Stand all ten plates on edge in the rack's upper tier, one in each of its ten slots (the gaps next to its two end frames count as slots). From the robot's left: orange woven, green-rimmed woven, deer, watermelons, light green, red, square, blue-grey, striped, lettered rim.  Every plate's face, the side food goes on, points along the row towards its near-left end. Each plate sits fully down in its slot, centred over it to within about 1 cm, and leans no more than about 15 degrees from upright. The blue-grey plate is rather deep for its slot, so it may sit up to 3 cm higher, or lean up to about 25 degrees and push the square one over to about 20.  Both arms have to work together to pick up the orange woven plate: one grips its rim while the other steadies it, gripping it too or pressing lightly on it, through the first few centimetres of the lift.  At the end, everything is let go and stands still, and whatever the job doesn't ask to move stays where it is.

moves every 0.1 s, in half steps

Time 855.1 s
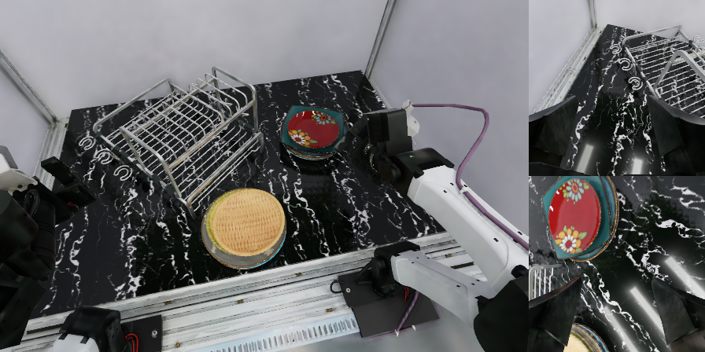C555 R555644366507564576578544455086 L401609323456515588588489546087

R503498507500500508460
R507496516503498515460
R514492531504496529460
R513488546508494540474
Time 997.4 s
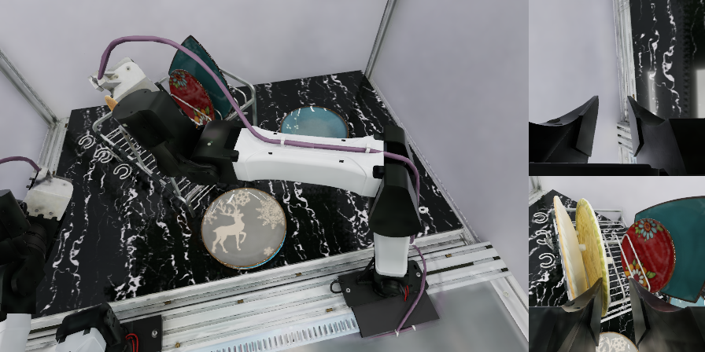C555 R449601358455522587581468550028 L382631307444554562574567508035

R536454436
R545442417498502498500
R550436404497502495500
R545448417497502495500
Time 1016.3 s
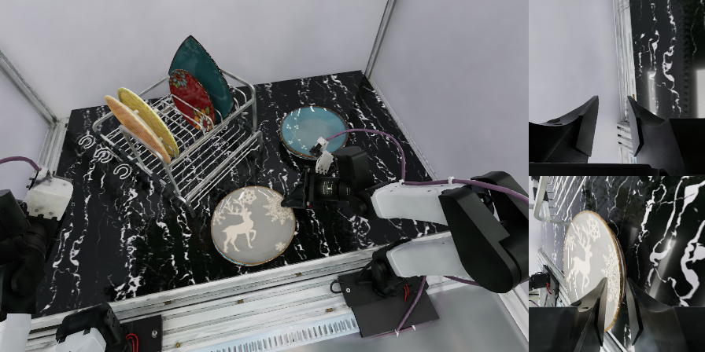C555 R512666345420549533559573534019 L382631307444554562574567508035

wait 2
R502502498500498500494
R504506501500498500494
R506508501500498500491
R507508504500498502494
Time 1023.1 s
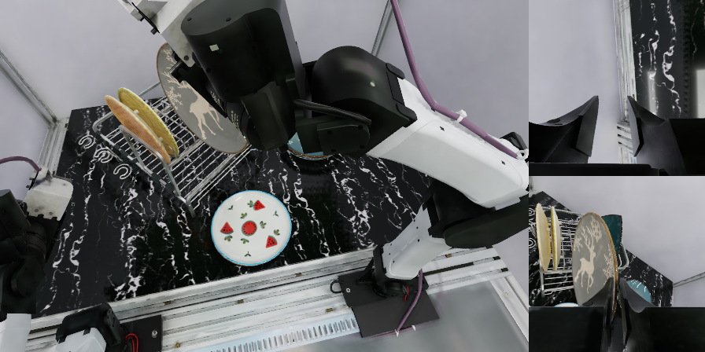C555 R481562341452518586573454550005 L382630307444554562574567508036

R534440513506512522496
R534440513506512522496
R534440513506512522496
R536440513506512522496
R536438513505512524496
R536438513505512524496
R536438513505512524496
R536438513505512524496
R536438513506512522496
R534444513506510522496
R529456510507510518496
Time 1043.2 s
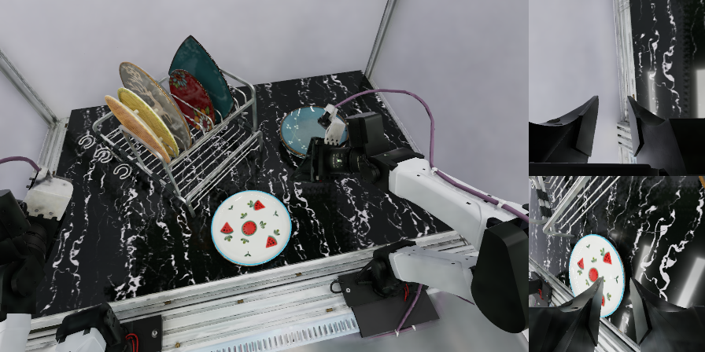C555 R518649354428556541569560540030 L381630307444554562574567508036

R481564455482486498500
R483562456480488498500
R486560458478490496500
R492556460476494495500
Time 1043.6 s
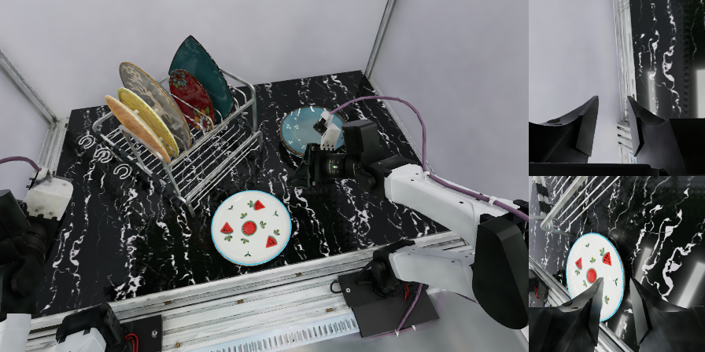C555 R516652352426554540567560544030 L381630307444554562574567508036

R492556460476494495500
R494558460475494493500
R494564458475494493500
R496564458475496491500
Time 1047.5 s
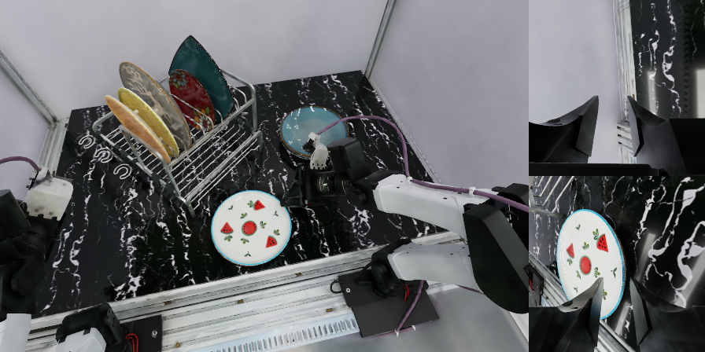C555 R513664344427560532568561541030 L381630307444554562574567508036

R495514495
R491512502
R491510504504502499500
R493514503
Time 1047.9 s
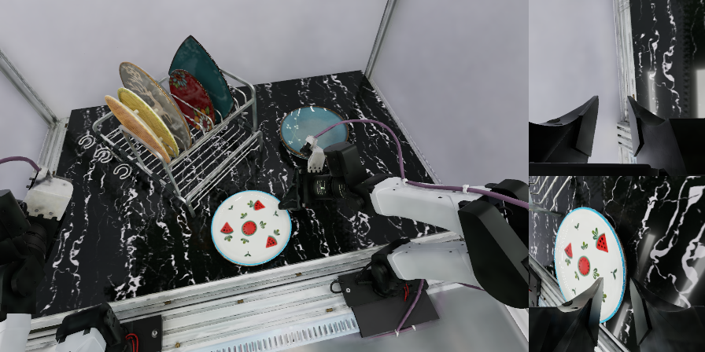C555 R511666343426559532568561542030 L381630307444554562574567508036

R496512501
R497508504
R499506504
R502504502
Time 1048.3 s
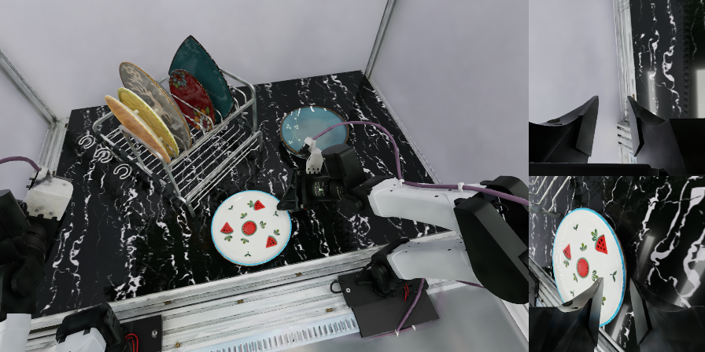C555 R510666344426559533568560542030 L381630307444554562574567508036

hold
R502504498
R502504498
R502504498
R502504498
R502504498
R502504498
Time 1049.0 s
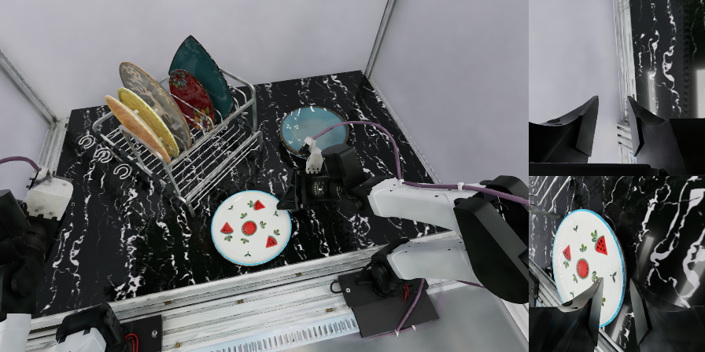C555 R510666344427559534568560542030 L381630307444554562574567508036

R502504498
R502504498
R502504498
R502502498
hold
R502502498
R503504496
R502502498
R502502498
R502504498
R502504498
R502502498
R502502498
R500502498
R502504498
R502502498498502500493
R502502498498502500493
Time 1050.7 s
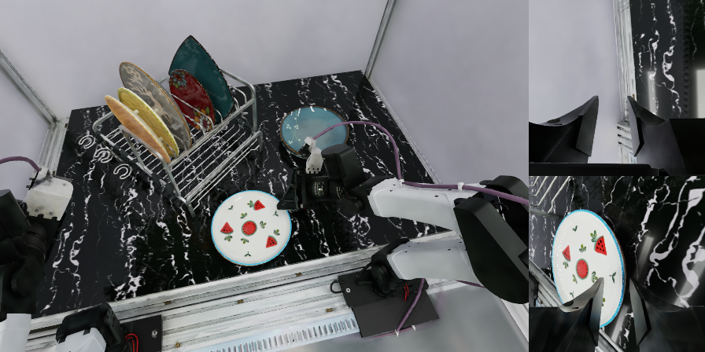C555 R511666344427559534568560542027 L381630307444554562574567508036

R502502498498500500495
R500502498
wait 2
R500504498500500500500
R498504498
R496506497
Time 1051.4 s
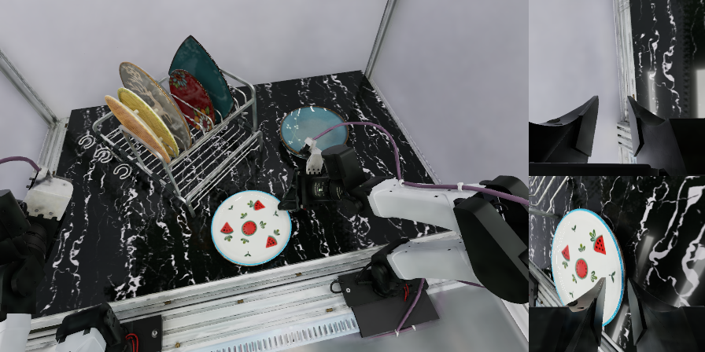C555 R511667344427559534568560541024 L381630307444554562574567508036

R496506499
R494506501
R496504501
R494504501
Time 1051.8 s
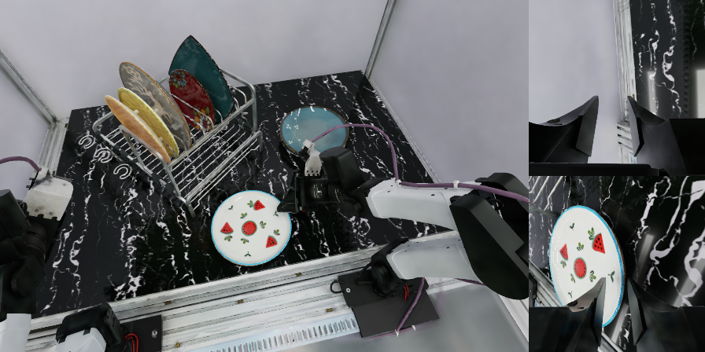C555 R510668343427560534569560541024 L381630307444554562574567508036

R494502501
R495502503
R497500504
R497498505
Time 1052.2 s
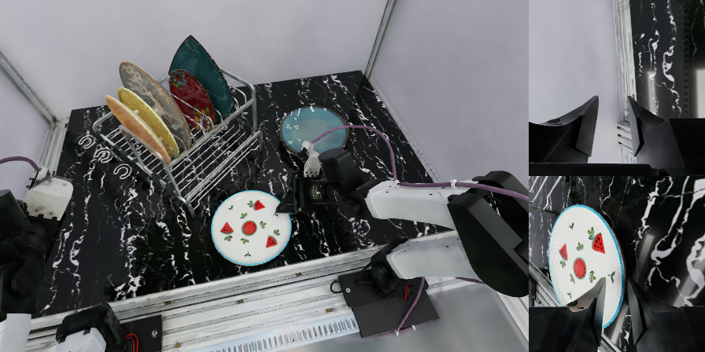C555 R510669343427560534569560541024 L381630307444554562574567508036

R499498504
R499498504
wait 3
R499498504
hold
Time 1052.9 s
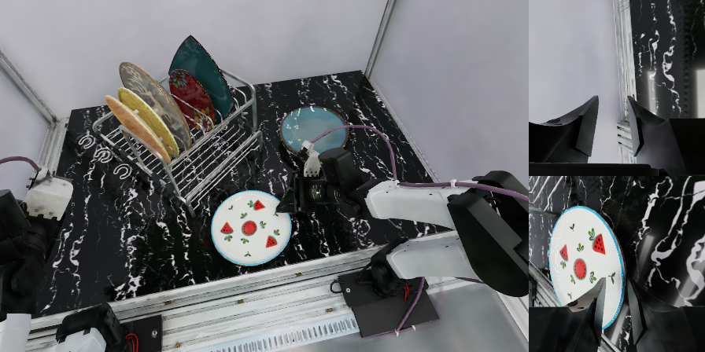C555 R510669343427559534568560541024 L381630307444554562574567508036

hold
hold
hold
R504504503502502498493
R507506506502502498493
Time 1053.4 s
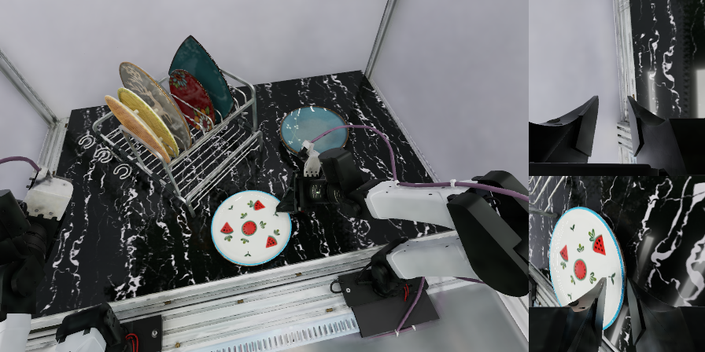C555 R510669343427559535568560541020 L381630307444554562574567508036

R509508506502502500487
R509506508500500500492
R507504506502498500485
R503498505502498502491
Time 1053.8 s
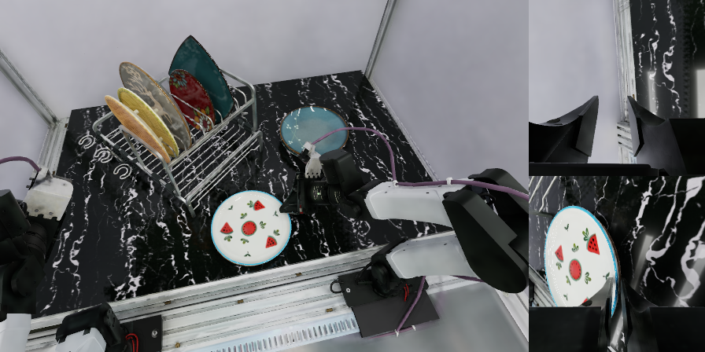C555 R511670343428560535569560540006 L381630307444554562574567508036

R500496502504496501495
R501496504504496501495
R501496504504498501495
R503486505
R503474505
R503452505507498495495
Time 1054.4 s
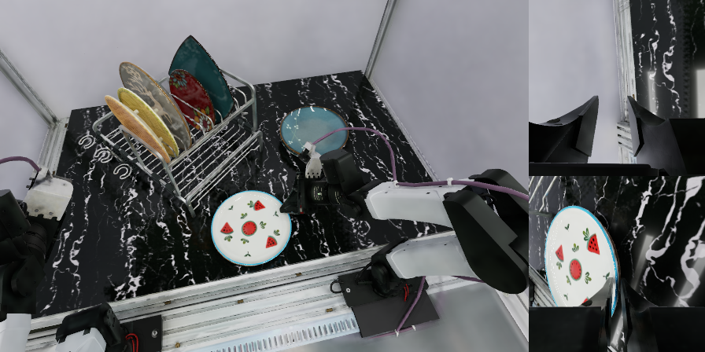C555 R511670343428560535569560540006 L381630307444554562574567508036

R503430505511496488495
R496408507517496479495
R492398509524496470496
R491400502526498460496
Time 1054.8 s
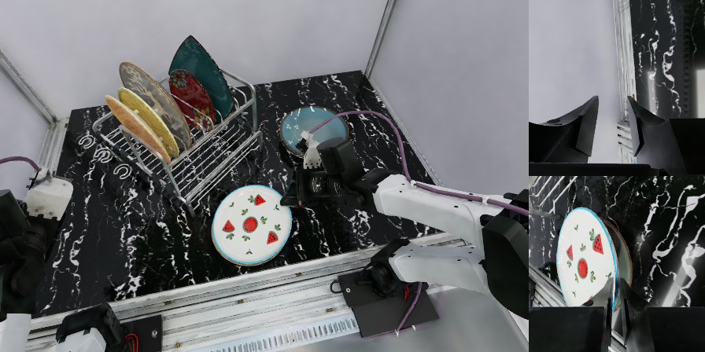C555 R510660343433564538574551544005 L381630307444554562574567508036

R494404499528500455497
R496406499530502453497
R498410498532502453497
R502412498534504454497
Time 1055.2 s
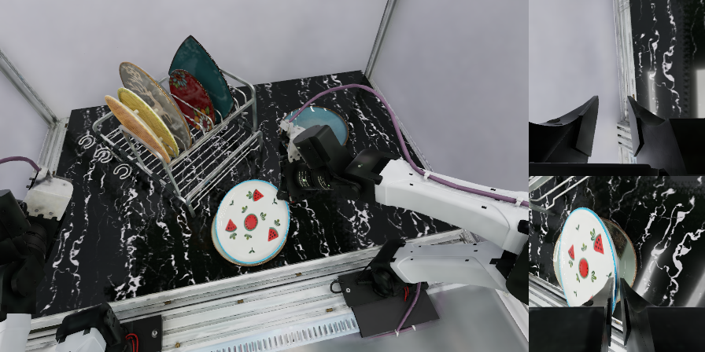C555 R507648341448573545581527551005 L381630307444554562574567508036

R504412501534504456497
R513388495539506461497
R525368489544506464497
R538344485548506475497
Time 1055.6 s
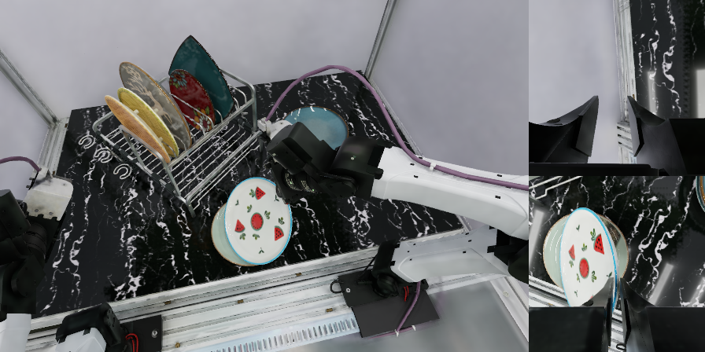C555 R507637337462576554582501557005 L381630307444554562574567508036

R542326486550508486497
R536362501540512496497
R543358499540514502497
R548352494540514506497
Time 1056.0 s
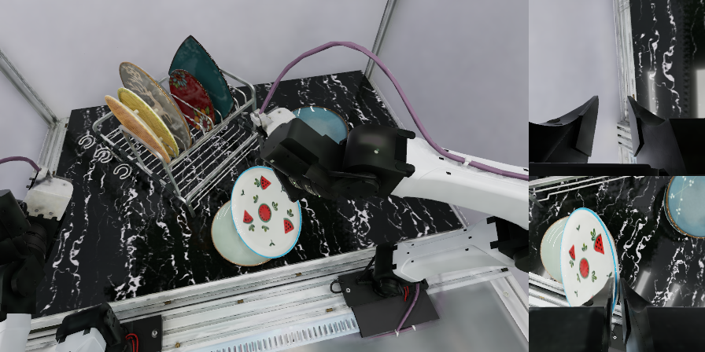C555 R510622333467570564580484558005 L381630307444554562574567508036

R549326488547512508497
R535348497538512514497
R538348506542516515497
R533350517547518508497
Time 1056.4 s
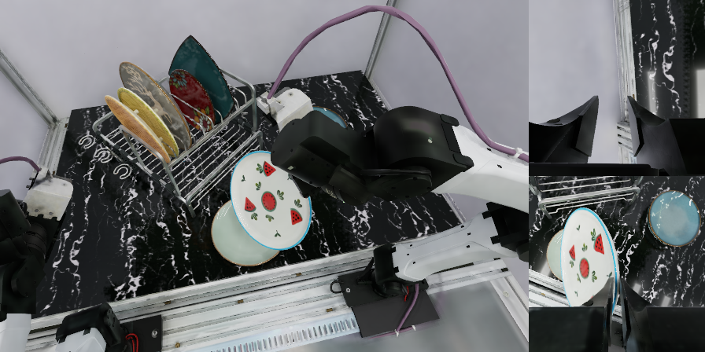C555 R512604328464560572578478558005 L381630307444554562574567508036

R529330518558516504497
R519358518549514508497
R509362537553516511497
R504364552558516508497
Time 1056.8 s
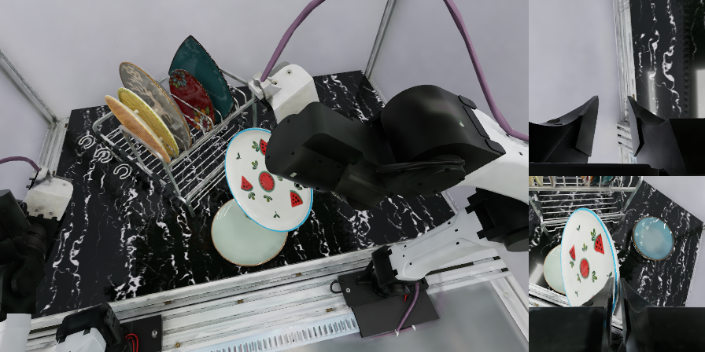C555 R510589328463547580577467555005 L381630307444554562574567508036

R479348565564514505497
R481366555555512511497
R469354561556512516497
R460354574549514518497
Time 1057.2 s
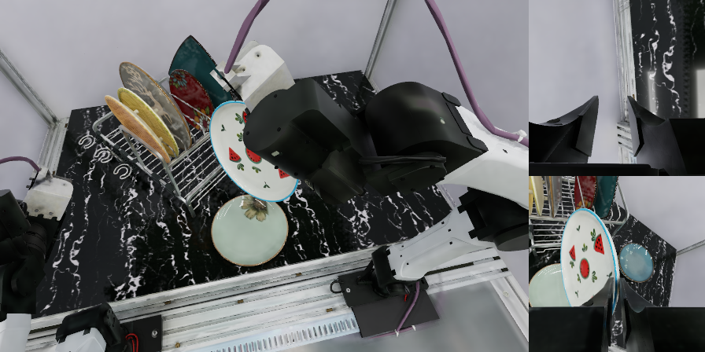C555 R502579333460532586573454551005 L381630307444554562574567508036

R476372567542518517497
R465372572538518516497
R476384558527514518497
R486386550522512521497
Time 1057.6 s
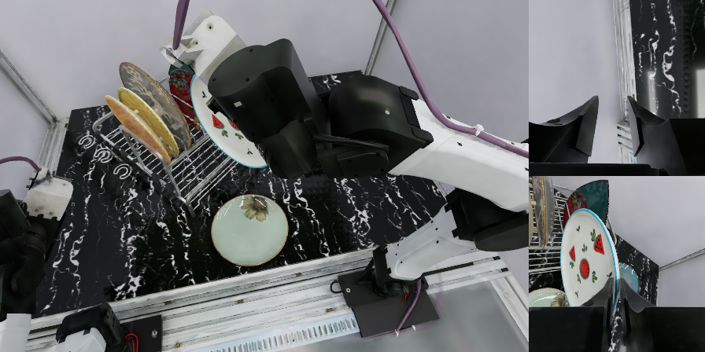C555 R492571342463521591572445542005 L381630307444554562574567508036

R500398541515512526497
R508412530512508523497
R510420522508506522497
R511428518508506522497
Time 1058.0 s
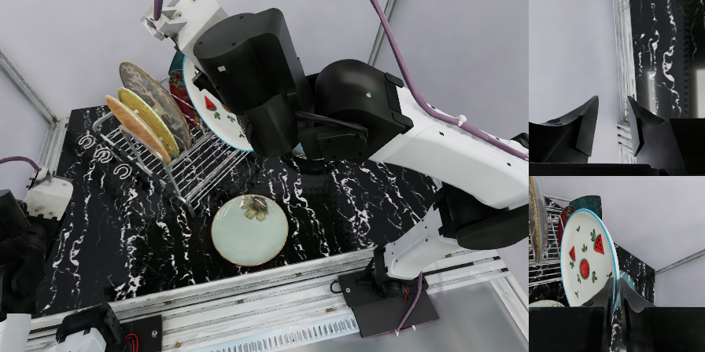C555 R489566346465518592574445539005 L381630307444554562574567508036

R511432517508506522497
R513434517506504520497
R512432519506504522497
R512430519505506524497
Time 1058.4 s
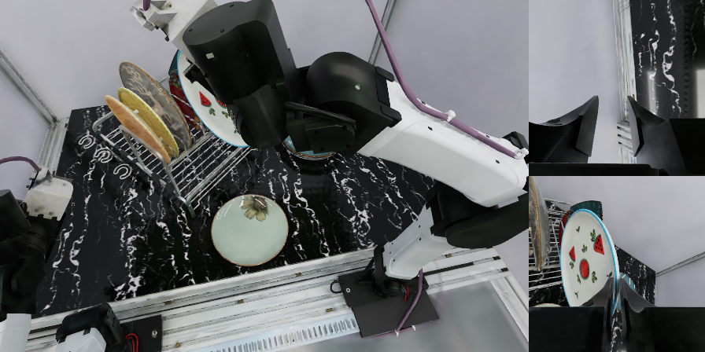C555 R487565348465518592574446539005 L381630307444554562574567508036

R520436514506506522497
R523440509506506520497
R527444508507504518497
R527442506507504518497
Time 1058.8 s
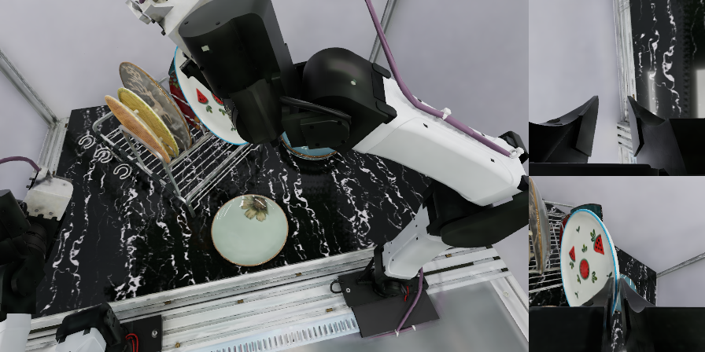C555 R486565348464518592575446539005 L381630307444554562574567508036

R529442506507506518497
R529442506506506520497
R529442506506506520497
R529442506506506520497
R529442506506506520497
R529442506506506520497
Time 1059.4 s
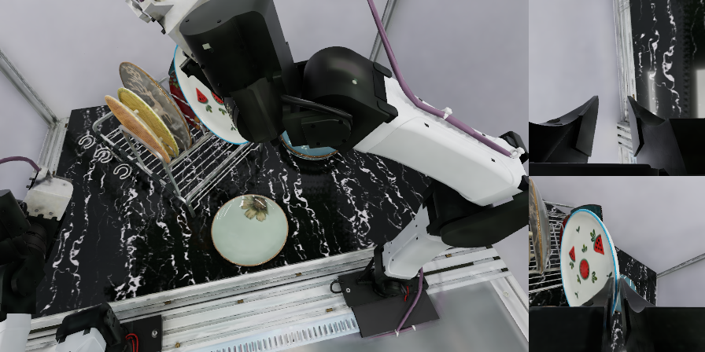C555 R486563348464517592575447539005 L381630307444554562574567508036

R527446506507506518497
R524456505505506515497
R518470502504504511497
R516478501504504509497
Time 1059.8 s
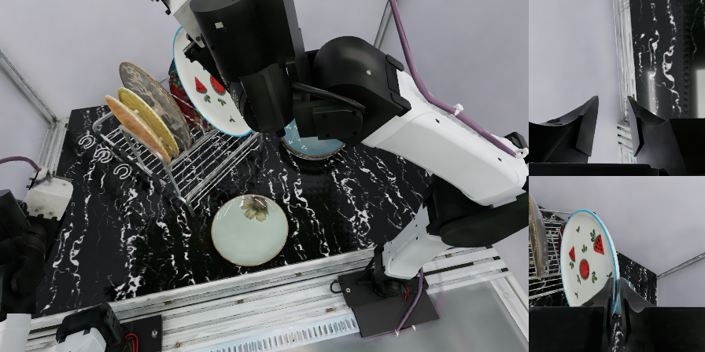C555 R487560349464515592577449538005 L381630307444554562574567508036

R516482501502504509497
R516482501502504509497
R516482501502504509497
R516482501502504509497
R516482501502504509497
R516482501502504509497
R516482501502504509497
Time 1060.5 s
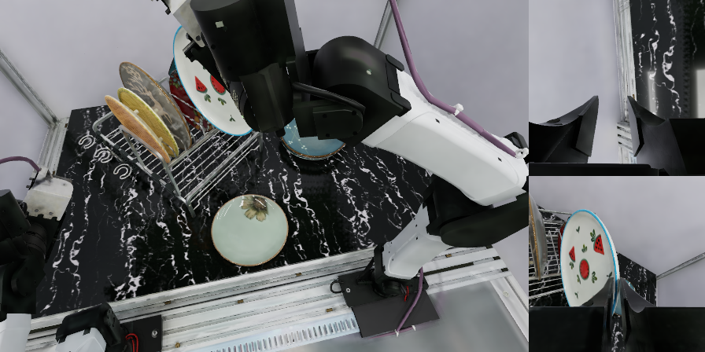C555 R487559349464514592577449538005 L381630307444554562574567508036

R514484501502504509497
R514484501503504507497
R513488498503502505497
R508494500
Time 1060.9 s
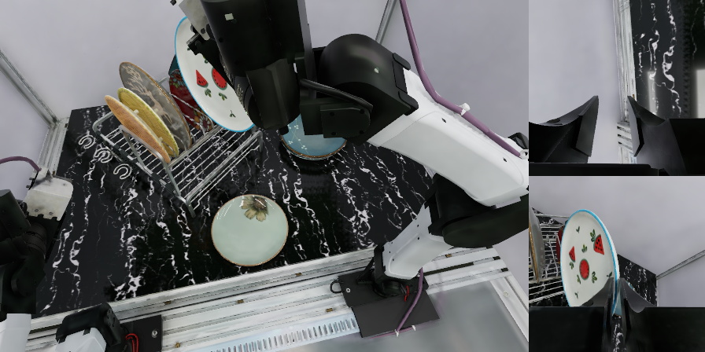C555 R489557349465512593579451536005 L381630307444554562574567508036

R504498499
hold
R498508500
R496510499
R496510499
R479512512
R462516525
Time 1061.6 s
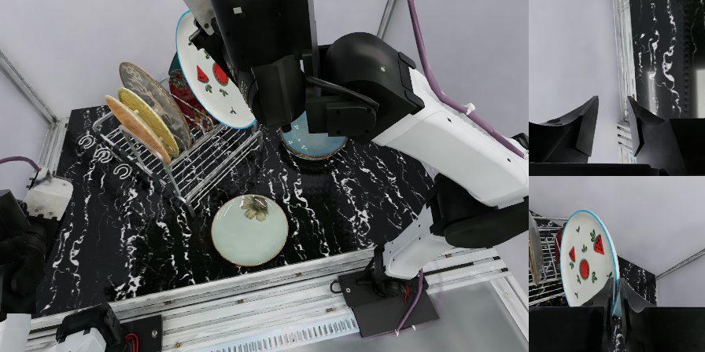C555 R490556350466511594581452534005 L381630307444554562574567508036

R440520543
R413526554501494496497
R404528548501490496497
R399530545500486498497
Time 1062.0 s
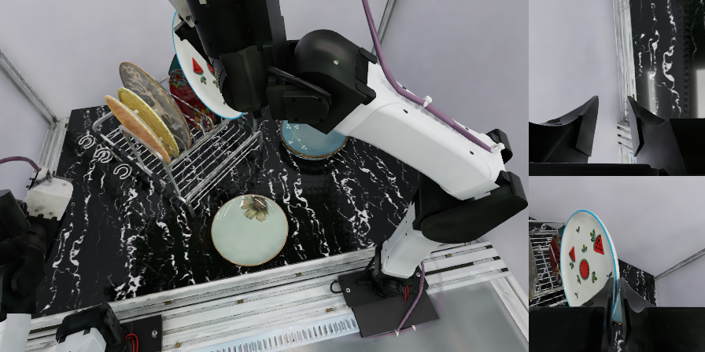C555 R484559358470511595581450531005 L381630307444554562574567508036

R401524545500486500497
R414512540501488504497
R414512542501490504497
R419516538500490502497
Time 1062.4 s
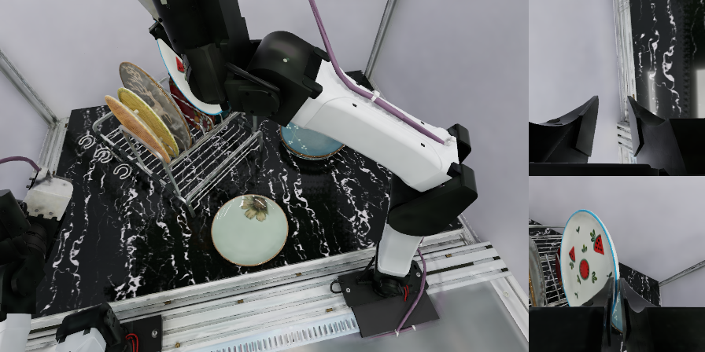C555 R474561365469510594580450532005 L381630307444554562574567508036

R419516537500490502497
R433516527500490502497
R443522521498490500497
R450522514498490500497
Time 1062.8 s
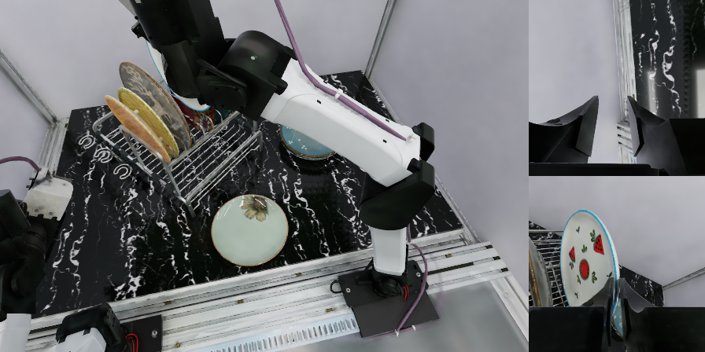C555 R467564369469511594580450532005 L381630307444554562574567508036

R454518515500490502497
R456518514500490502497
R459518512500490502497
R459520510500492502497
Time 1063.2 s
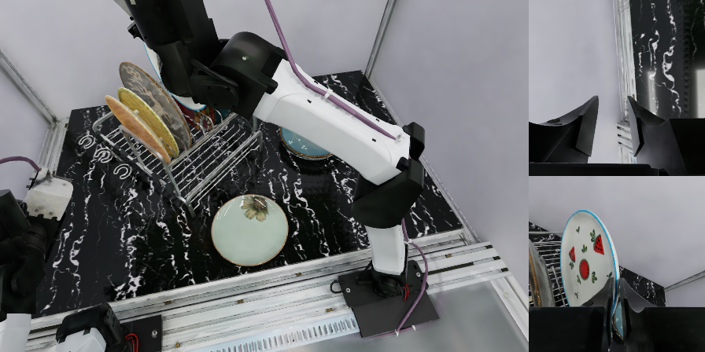C555 R465565371468511594580450533005 L381630307444554562574567508036

R458524508500490502497
R460524506500490502497
R462524505500490502497
R464526505498492500497
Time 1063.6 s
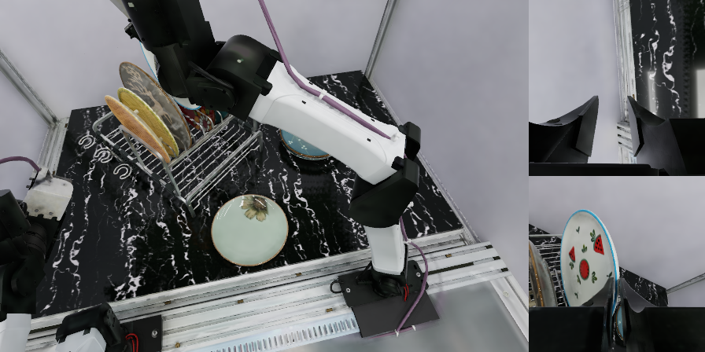C555 R463566372468509594581451533005 L381630307444554562574567508036

R467528503498492498497
R469524502498492498497
R469524502498492498497
R469524502498492498497
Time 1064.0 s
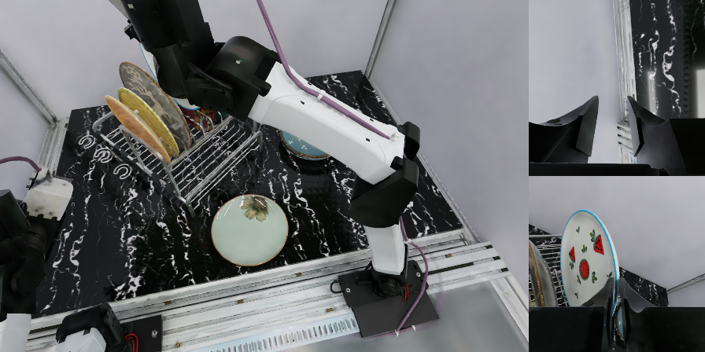C555 R463566372468509594581451533005 L381630307444554562574567508036

R469524502498492498497
R471526502498492498497
R471526502496492497497
R471526502496492497497
R471524502496492497497
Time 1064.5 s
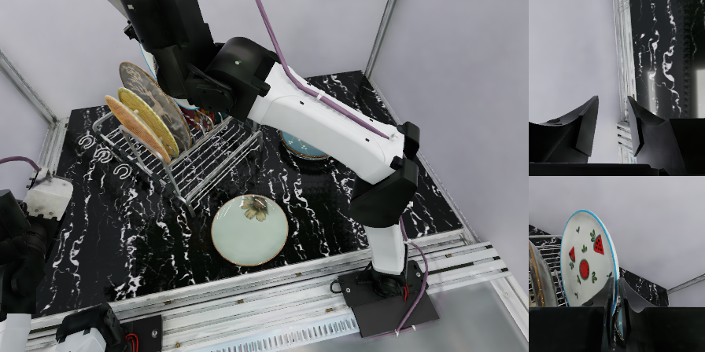C555 R463566372468509594581451533005 L381630307444554562574567508036

R471524502496492497497
R471524502496492497497
R471524502496492497497
R473522501496492497497
R475520501498492498497
R482512498498494500497
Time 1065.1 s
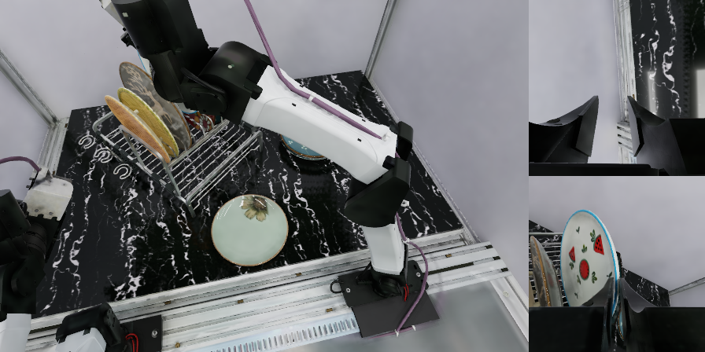C555 R460569373466511593579450535005 L381630307444554562574567508036

R492502498
R494500499
R494500499
R494500499
R494500499
R495500497
R496500499
hold
R496500499
R495504497
R495510495
R493512493
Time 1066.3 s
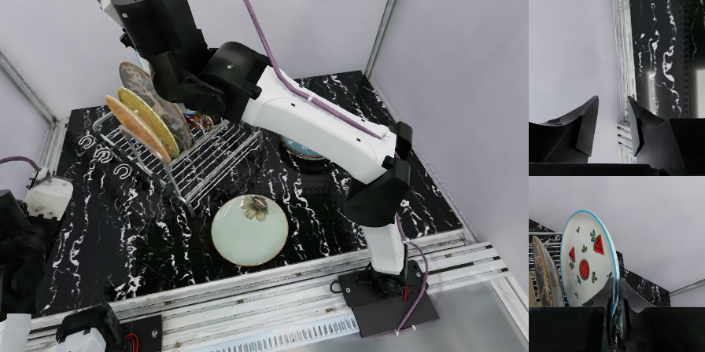C555 R459569373465511593579450535005 L381630307444554562574567508036

R491518492502498502497
R494518489
R498510489
R505492485505498507497
